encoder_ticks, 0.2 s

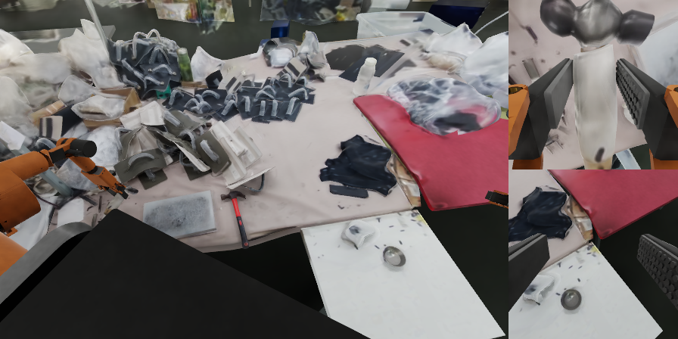R joints 132 -76 -83 -101 15 96 -6, 620 -394 445, 74 0 -67, 2 -100 1, 72. L joints -75 -36 91 -75 -61 60 1, 321 794 106, 12 -2 -99, 22 -98 4, 38. Torso joints 124. Base. Head 27 50. Camera 51 26 958, 58 29 -77, 44 -90 -1
3546,1187,1108,901,2221,3144,1984,72,1192,1643,3086,1194,1348,2725,2061,38,124,0,0,2048,2354,2621

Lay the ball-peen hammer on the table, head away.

3546,1187,1108,901,2221,3144,1984,72,1206,1645,3099,1104,1398,2746,1968,0,124,0,0,2048,2353,2620
